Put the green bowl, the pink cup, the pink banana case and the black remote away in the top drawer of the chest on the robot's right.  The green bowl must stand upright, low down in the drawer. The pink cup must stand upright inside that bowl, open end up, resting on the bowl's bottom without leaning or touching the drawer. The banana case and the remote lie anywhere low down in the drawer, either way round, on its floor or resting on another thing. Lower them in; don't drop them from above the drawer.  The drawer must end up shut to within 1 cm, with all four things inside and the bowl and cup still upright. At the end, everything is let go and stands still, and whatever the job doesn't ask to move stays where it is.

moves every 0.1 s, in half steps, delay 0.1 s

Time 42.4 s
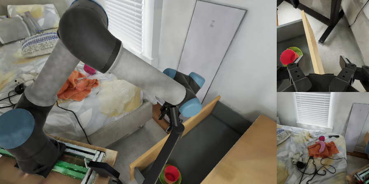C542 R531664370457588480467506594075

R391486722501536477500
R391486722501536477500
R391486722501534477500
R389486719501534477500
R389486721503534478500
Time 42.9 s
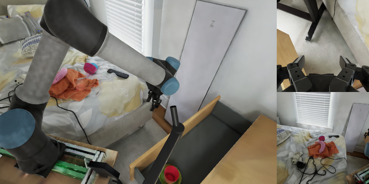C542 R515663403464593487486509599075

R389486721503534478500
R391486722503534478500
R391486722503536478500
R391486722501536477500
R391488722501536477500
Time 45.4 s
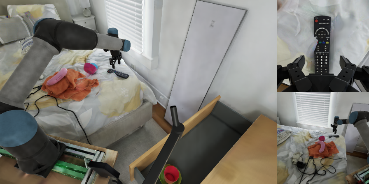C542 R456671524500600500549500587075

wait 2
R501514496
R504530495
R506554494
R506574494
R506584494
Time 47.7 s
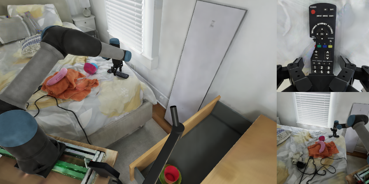C542 R457689523500600500549500587067

R499476502500500500460
R499454502500500500460
R500410500500500500460
R504368499500500500460
R535344469
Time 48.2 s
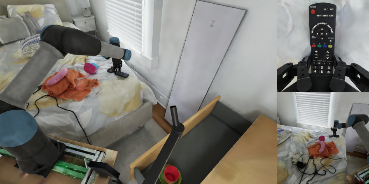C542 R457686522499600499550501587046

R567334439
R591366413502520499490
R607400397502540499490
R628436376502556499490
R643462362502566499490
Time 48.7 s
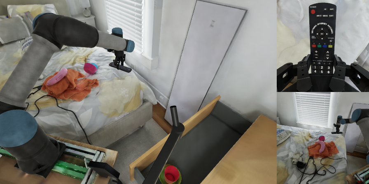C542 R466667513499600499555501583046

R657478347502570499490
R667488338502568499490
R670492332502568499490
R673494329504566499490
R674494327504566499490
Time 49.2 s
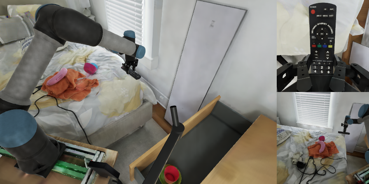C542 R489665490499600499581501559046

R676494326504566499490
R676496326502566499490
R676496326502566501490
R676496326502566501490
R676496326502566501490
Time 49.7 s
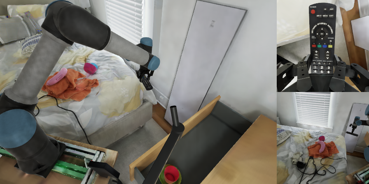C542 R516666464499600500596501528046

R676496326502566499490
R676496326502566499490
R676498326502566499490
R676500326502566499490
R676502326502566501490
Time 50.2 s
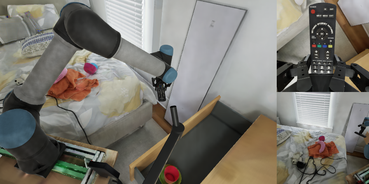C542 R542667438499600501600501494046

R677504324500566500490
R677506324500566500490
R677506324500566500490
R677506324500564500490
R678506322502564501490
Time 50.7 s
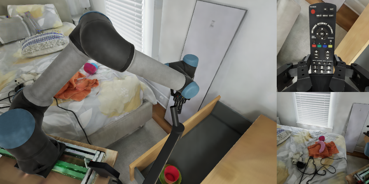C542 R568668412499600502592501461046

R675506323502564501490
R675506325502564501490
R660506338500560500490
R648506351500556500490
R620504380500546500490
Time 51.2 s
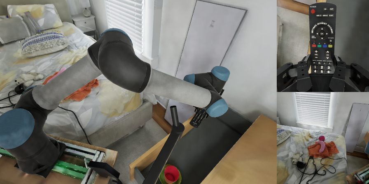C542 R594669386499600502574502433046

R597504402500536500490
R564502434501524498490
R540500458501514498490
R522500477501508498490
R512498489
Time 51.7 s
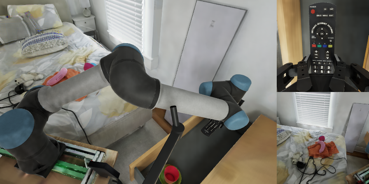C542 R607670373500600502561502421046

R506498494
R505498497
R502498499
hold
hold
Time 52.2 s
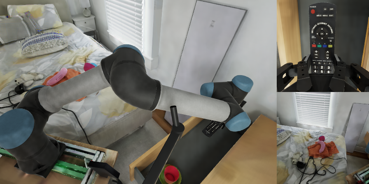C542 R609670372501600502560502420046

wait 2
R499520502
R501542502
R501580504
R501614504
R500650506
R500676506
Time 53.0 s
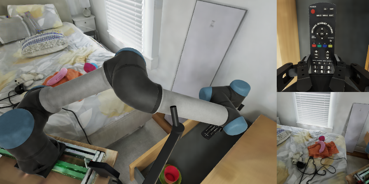C542 R609678372500600503560502420046

R500684508
R500686508
R498664508
R498642508
R498612506
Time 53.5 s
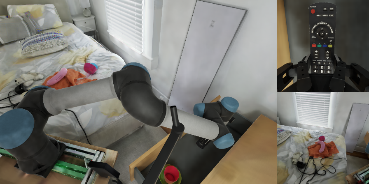C542 R609704372500600503560502420046

R498590506
R500574506
R500566506
R500562506
R500558506
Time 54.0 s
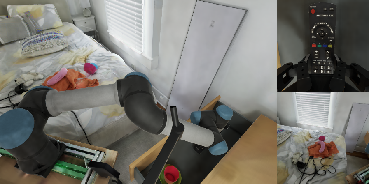C542 R609718372500600503560502420046

R498544506
R499530504
R499518504
R499508504
R499504504
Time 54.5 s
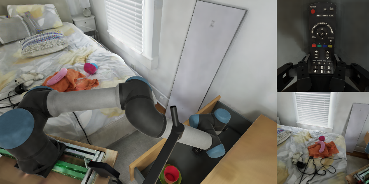C542 R609724373500600503560502420046

R501502504
R501502504
hold
hold
hold
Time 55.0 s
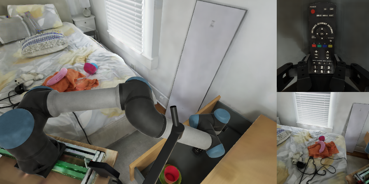C542 R609724373501600503560502420046

hold
R498498499499500502534
R499498498499500502534
R499474498499500502534
R499448498500500500534
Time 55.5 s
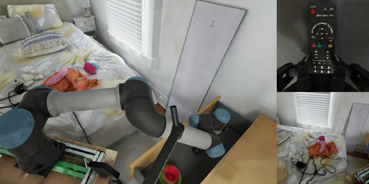C542 R609724373500600502560502420050

R499398496500500500526
R502352494501500498512
R502302494
R502268492
R490246497
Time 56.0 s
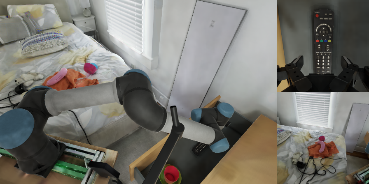C542 R608710373500600502560502420080

R477234499
R439244515
R403258531
R355300552501498496500
R318336568502494492500
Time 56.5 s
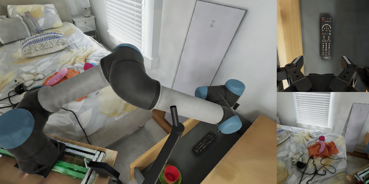C542 R603673374500600502560502420080

R289382582501492490500
R270418589502490488500
R258442594502490488500
R253456596502490488500
R251464596502492488500
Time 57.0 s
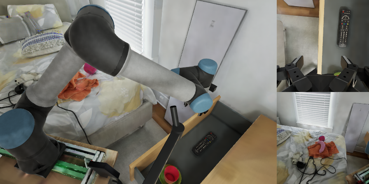C542 R572657387504600503563500423080

R249468595502492488500
R249470595502492488500
R249470595502492488500
R249470595502492488500
R249470595502492488500
